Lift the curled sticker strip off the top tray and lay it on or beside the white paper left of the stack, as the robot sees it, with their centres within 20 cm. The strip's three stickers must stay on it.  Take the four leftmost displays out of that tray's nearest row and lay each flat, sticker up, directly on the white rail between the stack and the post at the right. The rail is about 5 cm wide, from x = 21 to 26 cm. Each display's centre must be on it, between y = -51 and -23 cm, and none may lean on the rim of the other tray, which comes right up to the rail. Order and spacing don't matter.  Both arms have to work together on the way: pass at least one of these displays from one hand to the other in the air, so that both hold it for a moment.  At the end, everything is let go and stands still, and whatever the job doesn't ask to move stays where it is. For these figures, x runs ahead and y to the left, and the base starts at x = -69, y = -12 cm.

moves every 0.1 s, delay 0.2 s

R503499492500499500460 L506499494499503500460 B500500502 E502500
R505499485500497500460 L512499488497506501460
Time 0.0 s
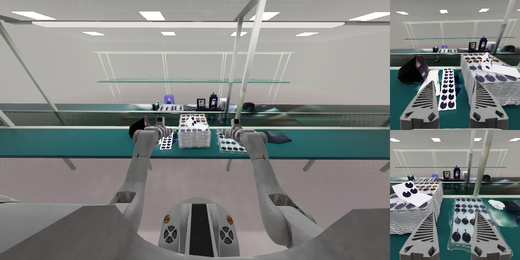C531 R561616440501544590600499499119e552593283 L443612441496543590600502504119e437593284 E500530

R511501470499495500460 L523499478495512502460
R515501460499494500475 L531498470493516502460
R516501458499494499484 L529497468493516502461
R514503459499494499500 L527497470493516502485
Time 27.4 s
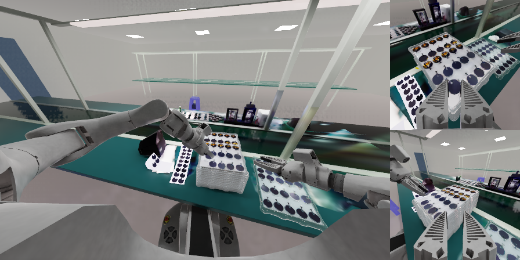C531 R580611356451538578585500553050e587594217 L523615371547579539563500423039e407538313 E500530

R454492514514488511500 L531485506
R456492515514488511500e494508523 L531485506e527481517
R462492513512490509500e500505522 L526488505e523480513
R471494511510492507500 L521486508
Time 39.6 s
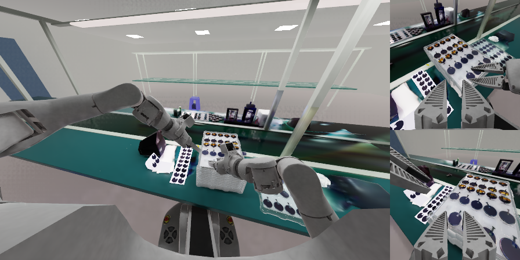C531 R524622363476563574595499532048e575603243 L502604371547580538563500422047e391522301 E500530

hold
hold
hold
hold
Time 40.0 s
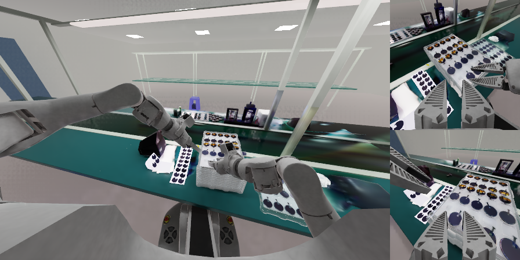C531 R525622363476563574595499532048e577602244 L502604371547580538563500422047e391522301 E500530

R500504499500501500500
R500508498500503500500
R501509497e514496491
R501507498e518495495
R503506500
R501505500
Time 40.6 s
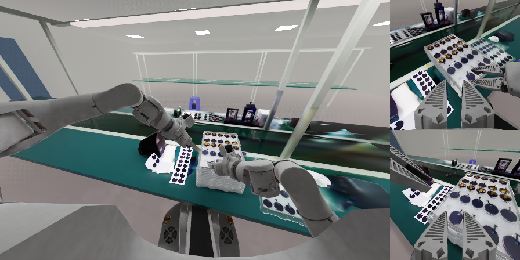C531 R524623363477562575596499530048e579602242 L502604371547580538563500422047e391522301 E500530

R500504500
R501504499
R501503499e511496499
R500503499e512496500
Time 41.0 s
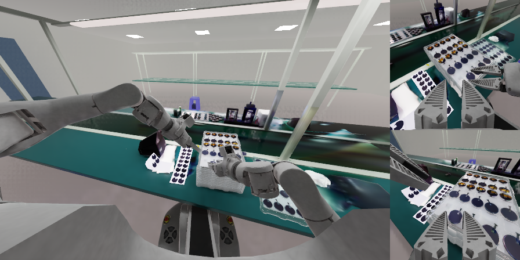C531 R525625363478562575596499529048e583601242 L502604371547580538563500422047e391522301 E500530

R501503499500500500476
R500503499500500500476
R499503499500500500488
R499502499499500500488
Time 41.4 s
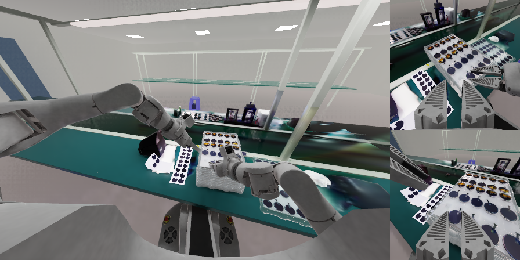C531 R525625363478562575596499529037e585600242 L502604371547580538563500422047e391522301 E500530

R499502498499500500488
R500499500
R501495502
R503488505501499500490
